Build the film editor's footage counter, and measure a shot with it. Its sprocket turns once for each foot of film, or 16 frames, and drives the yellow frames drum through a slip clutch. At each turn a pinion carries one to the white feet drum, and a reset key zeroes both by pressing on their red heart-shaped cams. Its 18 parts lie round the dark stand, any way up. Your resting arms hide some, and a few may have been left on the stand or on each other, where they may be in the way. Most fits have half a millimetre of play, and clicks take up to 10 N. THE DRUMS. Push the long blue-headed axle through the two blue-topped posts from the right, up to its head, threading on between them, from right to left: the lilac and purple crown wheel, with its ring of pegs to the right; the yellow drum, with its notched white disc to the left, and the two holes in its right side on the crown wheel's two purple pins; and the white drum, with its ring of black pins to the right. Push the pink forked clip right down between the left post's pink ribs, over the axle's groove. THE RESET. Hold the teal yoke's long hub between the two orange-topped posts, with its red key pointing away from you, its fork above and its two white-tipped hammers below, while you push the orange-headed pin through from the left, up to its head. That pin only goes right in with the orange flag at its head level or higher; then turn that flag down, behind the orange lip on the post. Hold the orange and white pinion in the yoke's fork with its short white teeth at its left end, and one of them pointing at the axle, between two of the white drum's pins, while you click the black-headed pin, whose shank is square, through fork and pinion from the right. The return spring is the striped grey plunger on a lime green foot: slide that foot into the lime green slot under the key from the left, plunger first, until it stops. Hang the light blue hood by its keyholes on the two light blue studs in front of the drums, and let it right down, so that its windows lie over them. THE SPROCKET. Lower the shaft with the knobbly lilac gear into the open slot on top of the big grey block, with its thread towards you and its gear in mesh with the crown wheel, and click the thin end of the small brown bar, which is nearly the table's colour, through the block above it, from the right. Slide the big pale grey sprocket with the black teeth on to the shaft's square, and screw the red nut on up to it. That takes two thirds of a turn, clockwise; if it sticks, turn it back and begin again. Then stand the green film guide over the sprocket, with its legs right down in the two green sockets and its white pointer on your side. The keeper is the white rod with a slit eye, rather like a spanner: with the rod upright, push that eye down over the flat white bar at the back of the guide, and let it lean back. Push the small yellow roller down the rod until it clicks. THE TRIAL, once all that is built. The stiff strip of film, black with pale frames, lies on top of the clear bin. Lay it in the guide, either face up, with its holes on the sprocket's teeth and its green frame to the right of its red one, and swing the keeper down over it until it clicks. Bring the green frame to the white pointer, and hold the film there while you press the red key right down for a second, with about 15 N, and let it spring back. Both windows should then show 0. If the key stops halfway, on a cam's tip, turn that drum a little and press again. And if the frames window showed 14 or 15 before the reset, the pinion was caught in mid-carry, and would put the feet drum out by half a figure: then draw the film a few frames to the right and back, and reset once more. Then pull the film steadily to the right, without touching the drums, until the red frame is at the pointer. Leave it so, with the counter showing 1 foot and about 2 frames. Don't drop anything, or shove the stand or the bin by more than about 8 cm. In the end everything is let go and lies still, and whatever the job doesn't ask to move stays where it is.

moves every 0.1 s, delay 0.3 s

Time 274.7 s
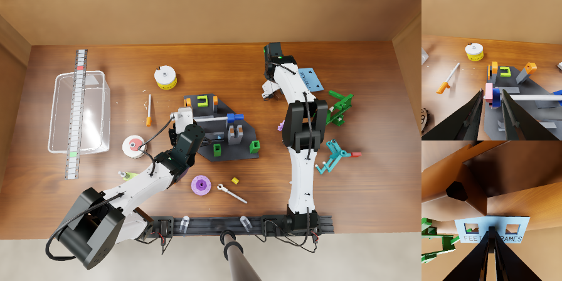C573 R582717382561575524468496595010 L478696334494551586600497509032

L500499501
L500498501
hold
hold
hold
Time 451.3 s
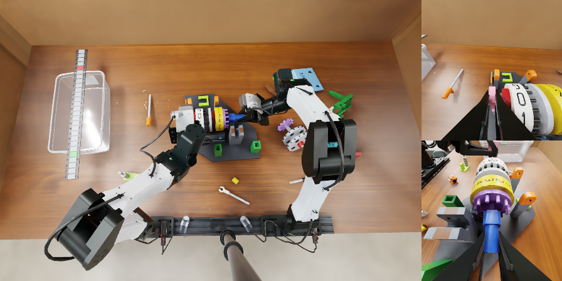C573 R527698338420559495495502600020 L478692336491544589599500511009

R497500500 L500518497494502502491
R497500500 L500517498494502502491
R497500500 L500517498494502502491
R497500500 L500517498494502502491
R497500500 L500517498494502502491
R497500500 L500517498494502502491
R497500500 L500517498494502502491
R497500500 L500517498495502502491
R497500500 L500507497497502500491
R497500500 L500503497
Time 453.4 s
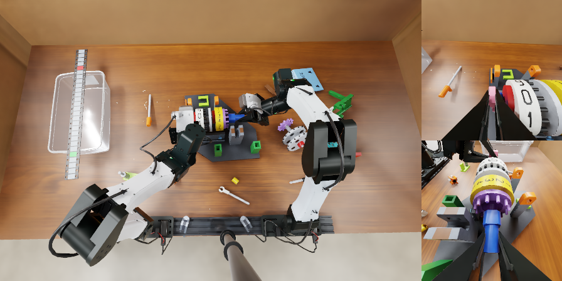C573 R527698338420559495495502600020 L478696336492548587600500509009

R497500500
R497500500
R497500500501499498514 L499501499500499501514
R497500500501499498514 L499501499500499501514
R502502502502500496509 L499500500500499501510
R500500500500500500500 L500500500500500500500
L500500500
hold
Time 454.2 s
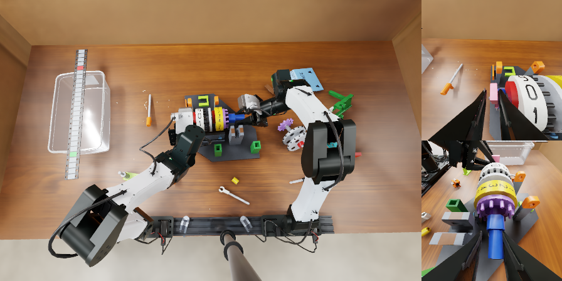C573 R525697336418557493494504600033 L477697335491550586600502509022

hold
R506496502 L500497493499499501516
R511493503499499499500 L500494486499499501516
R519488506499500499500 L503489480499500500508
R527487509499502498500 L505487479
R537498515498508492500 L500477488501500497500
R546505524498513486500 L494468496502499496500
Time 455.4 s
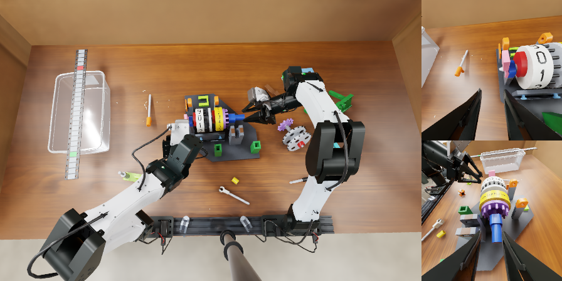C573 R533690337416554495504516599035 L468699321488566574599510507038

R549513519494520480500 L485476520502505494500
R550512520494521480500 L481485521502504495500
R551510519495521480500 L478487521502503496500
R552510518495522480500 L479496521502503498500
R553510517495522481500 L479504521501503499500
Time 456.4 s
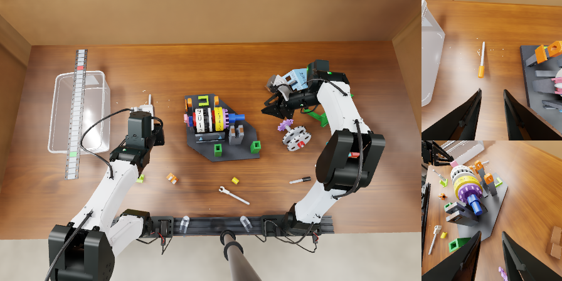C573 R549688344429569513543529586035 L447702327495578562600500509038

R566512508489532481500 L489503510
R566512507489533482500 L494496511504501501500
R567512506489533482500 L496490512505501502500
R567512503488534483500 L496490511505500502500
R567512501488534483500 L495490511505500502500
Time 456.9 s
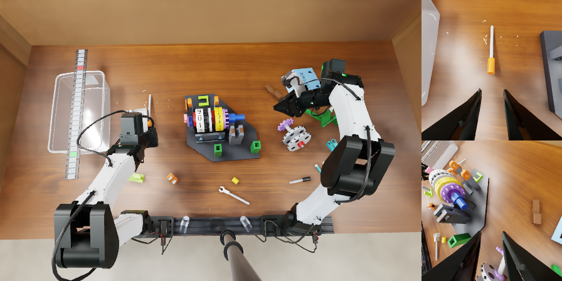C573 R561688346439576523567533566035 L440712326494583555599500510038

R567511500489535483500 L495490511505500502500
R567511498489535484500 L495491509504500502500
R567510496489535484500 L497493507
R567510495489535485500 L498493506
R567511493489535485500 L499494506
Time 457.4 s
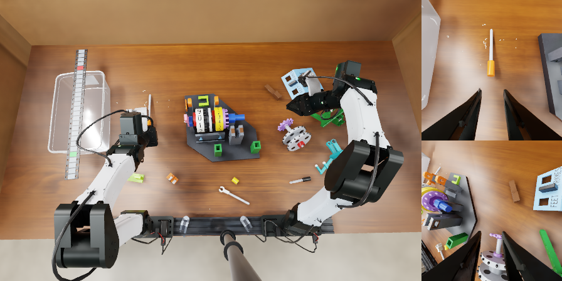C573 R574689346452583529585536537035 L440712328494582557600501509038

R567511491489535485500 L499494505
R567510489489536485500 L499494505
R566510487489536485500 L500495504
R566509486489536485500 L500497503
R566509484489536485500 L500498502
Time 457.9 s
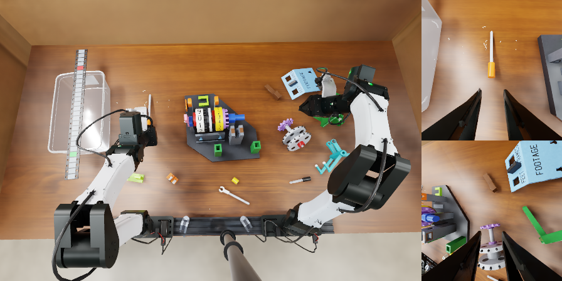C573 R585690343464588532593537504035 L440711328494581558600501509038

R566509482489536485500
R565509480489536485500
R565509479489536485500
R564509477489536485500
R563508475489536485500
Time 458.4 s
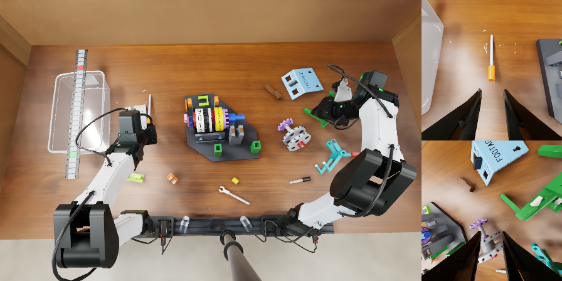C573 R596692338477592531589533469035 L440710330494580559600501509038

R562508473489536485500
R562507471489536485500
R561507469489537485500
R560507468489537485500
R559506467488536484500
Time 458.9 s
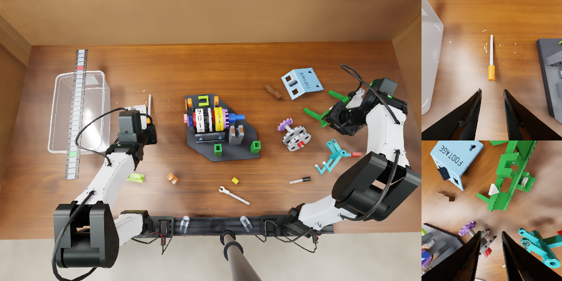C573 R606695332487596527574527438035 L440710330494581559600501509038

R559506466488536484500
R558505463488536484500
R556505461488536484500
R554504461488535484500
R551503463488532484500
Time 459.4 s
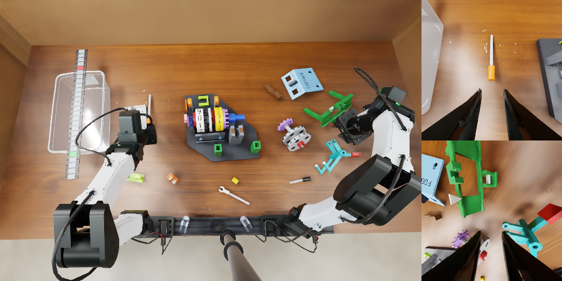C573 R615697324496598520549519415035 L440710330494581559600501509038

R547502465489528484500
R544501467489524485500
R542500469490521485500
R541499471490519485500
R539500471490518485500
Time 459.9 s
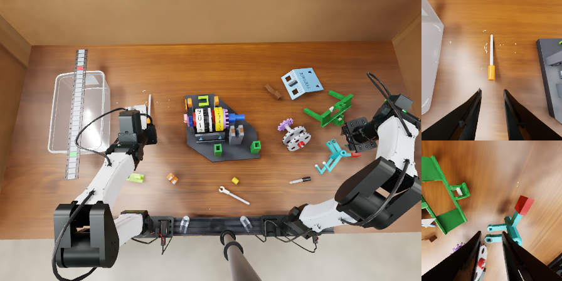C573 R621699315503599512520511403035 L440710330494581559600501509038

R538499473491516486500
R537499472491515486500
R538499472491515486500
R537499473490513486500
R536498475491512486500
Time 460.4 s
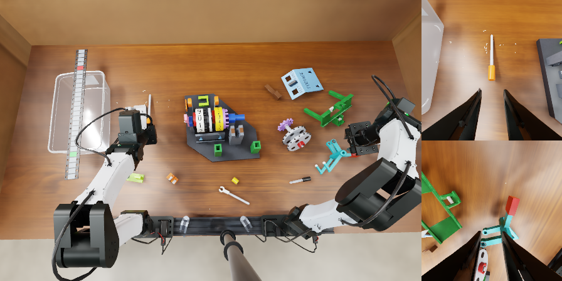C573 R623700312505599509510509401035 L440710330494581559600501509038

R534498477491510486500
R534498478491509486500
R534498478491509487500
R533498478491509487500
R530498481492507487500
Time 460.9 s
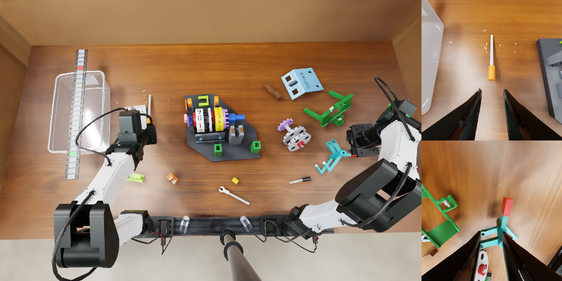C573 R624700311506600508506508400035 L440710330494581559600501509038

R524498486493505489500
R519498490494503490500
R514498492494502492500
R511498494496501494500
R508498496497501496500
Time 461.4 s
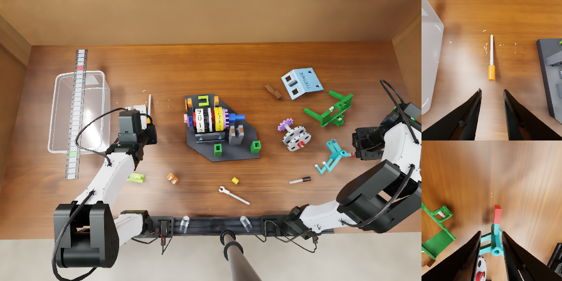C573 R629700307512599503499503400035 L440710330494581559600501509038

R505499499498500497500
R503499500
R502499501
R500499502
R500499503
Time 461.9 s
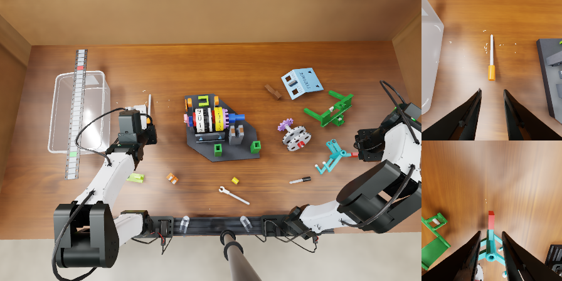C573 R632699305518598499498499400035 L440710330494581559600501509038

R500499503
R500500503
R499501502
R499501501
hold
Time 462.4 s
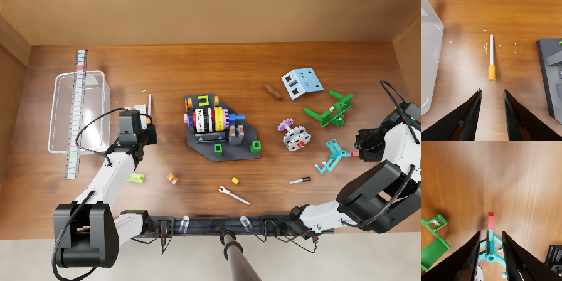C573 R632699305518598499498499400035 L440710330494581559600501509038

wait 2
R502508503503500500500 L499505507
R504515505505500499500 L498510515502499499500
R501524500504500501500 L498515518
R494531491500500504500 L497516514
R493528488498500505500 L497513509
R493526489497500505500 L498509508500500500500
R493524490496499505500 L499507508
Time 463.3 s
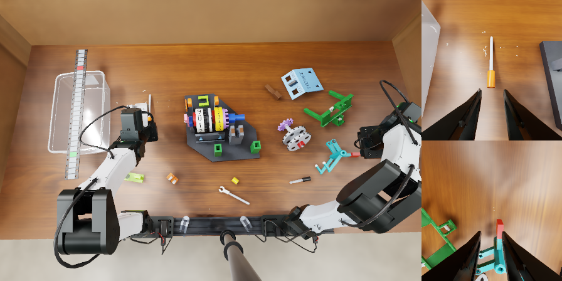C573 R636701309524597507498508400035 L439714334494580560600501509038

R493524489496499505500 L499506508
R493522489496499504500 L499506506
R492522488496500505500 L499506505499500499500
R492522488495500505500 L499507504
R492522488495500505500 L499507504
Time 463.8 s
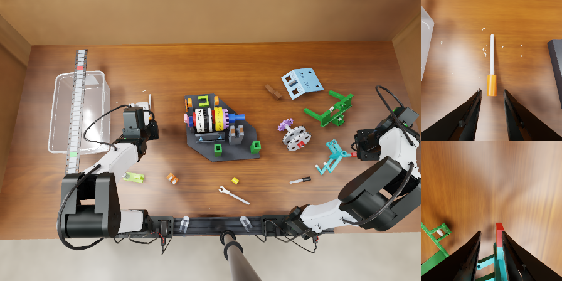C573 R636706309523597507498508400035 L439719337493580559600501510038

R492519488496500505500 L500505502
R492516488497500504500 L500502501
R493513489497500504500
R492512489497499504500
R492512490497499504500
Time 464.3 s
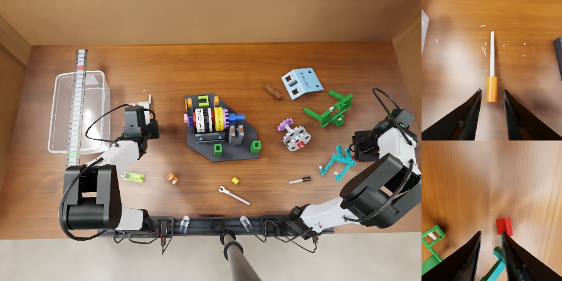C573 R636709308522597506497507400035 L439721338493581558599501510038

R492512489497499504500
R494509492497500503500
R496506495
R497505497
R497504497
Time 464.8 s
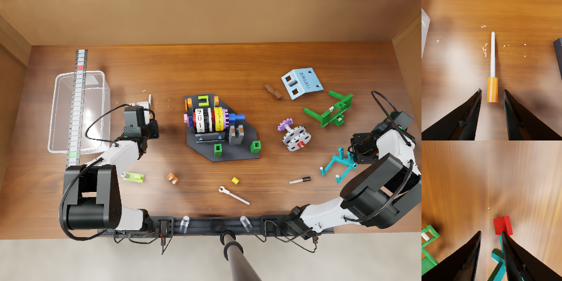C573 R635711307520598505498505400035 L438721338493581559599501510038

R497504497
R498504497
R499502498
hold
R501498500
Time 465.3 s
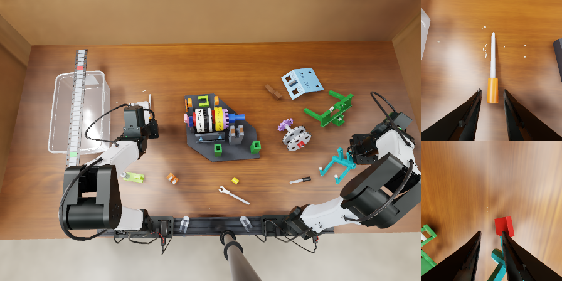C573 R634712306519598504498505400035 L438720338493581559599501510038

R502497501
R502497500
R502497501
R502497501
R502497501
R502497501
R502497501
R501497501
R501497501501500499465 L500501500499500500462
